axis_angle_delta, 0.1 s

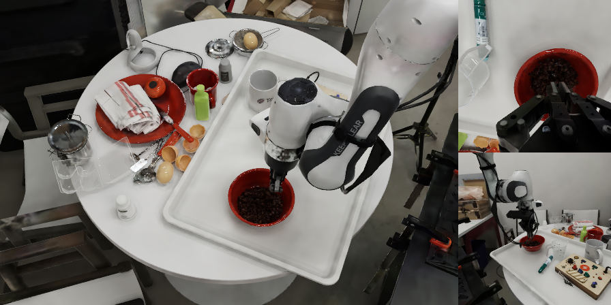R 516 107 109, 5 1 -100, -33 95 0, 6. Camera 321 713 1148, 26 -51 -82, -89 -45 -1

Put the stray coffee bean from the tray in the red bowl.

position: 1.6 1.1 -3.4; rotation: 0.00 0.21 -0.98 5.1; gripper: 0.0
